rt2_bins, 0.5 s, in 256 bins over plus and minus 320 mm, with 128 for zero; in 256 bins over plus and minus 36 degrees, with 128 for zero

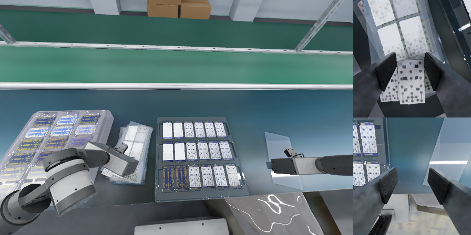R 397 -332 115, 25 -1 -97, -1 -100 0, 48. L 472 246 51, 31 -15 -94, -47 -88 -1, 43. Camera 284 90 620, 55 -9 -83, -6 -100 7

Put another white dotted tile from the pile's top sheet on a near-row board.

0 128 128 128 128 128 128 111 127 127 129 130 131 132 141
